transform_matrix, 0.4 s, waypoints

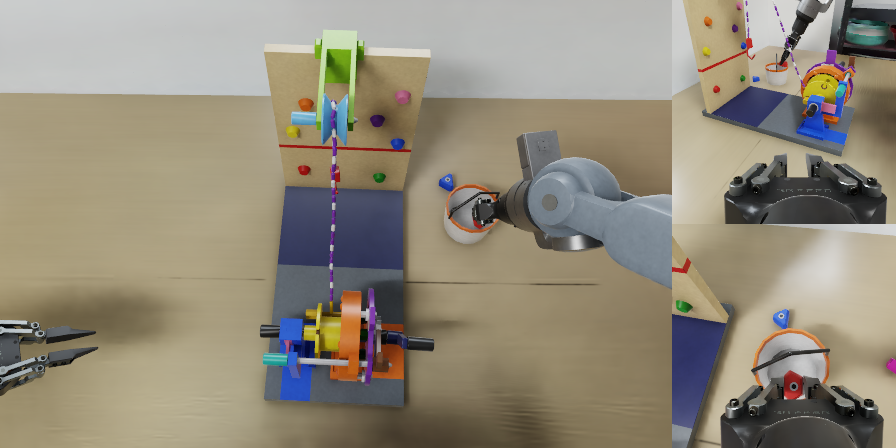R 583 -239 85, 40 11 -91, 15 -99 -5, 21. L 343 331 178, 30 -84 -46, -94 -35 3, 21. Camera 152 1 913, 45 0 -90, 0 -100 0
right matrix: 0.903 0.150 0.403 0.583 0.116 -0.987 0.107 -0.239 0.414 -0.050 -0.909 0.085; gripper: 0.021
left matrix: 0.180 -0.938 0.296 0.343 -0.422 -0.346 -0.838 0.331 0.889 0.026 -0.458 0.178; gripper: 0.021

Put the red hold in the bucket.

right matrix: 0.904 0.147 0.402 0.592 0.115 -0.988 0.103 -0.238 0.412 -0.047 -0.910 0.064; gripper: 0.000
left matrix: 0.180 -0.939 0.294 0.343 -0.424 -0.344 -0.838 0.331 0.888 0.026 -0.460 0.178; gripper: 0.020
